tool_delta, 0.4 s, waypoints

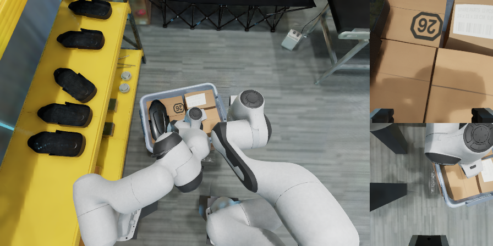R 203 822 272, 1 100 1, 5 -1 100, 0. L 31 1219 438, -8 98 19, 93 1 37, 70. Camera 1120, 0 94 33, 100 0 0

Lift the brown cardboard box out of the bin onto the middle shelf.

R500500500500500500500 L403536540496502518501
